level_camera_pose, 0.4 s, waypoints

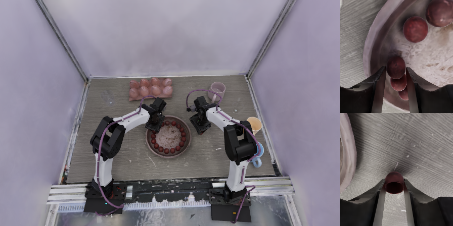R 185 975 446, -9 99 15, 85 0 53, 29. L -86 974 455, 10 96 24, 93 -1 -35, 34. Camera 1002, 0 86 50, 100 0 0
R546744362491599515585500553029 L478743364510596524593499465034

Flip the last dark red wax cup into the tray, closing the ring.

R546741362491598515585500553023 L479739364510597524594500465032
